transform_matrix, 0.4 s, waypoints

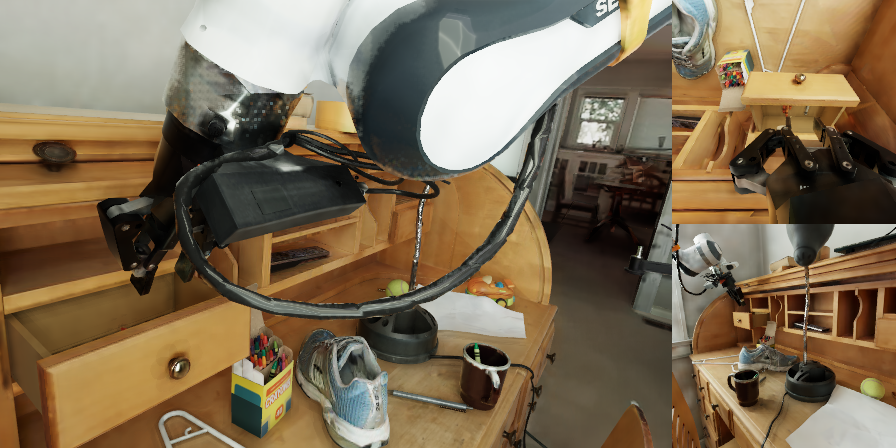R 674 257 283, 49 -3 -87, 6 100 -1, 36. Camera 358 469 436, 51 -82 -25, -83 -55 9
matrix: -0.872 0.061 0.486 0.674 0.050 0.998 -0.035 0.257 -0.488 -0.006 -0.873 0.283; gripper: 0.036

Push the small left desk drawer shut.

matrix: -0.841 0.056 0.538 0.648 0.046 0.998 -0.033 0.260 -0.539 -0.003 -0.842 0.264; gripper: 0.042
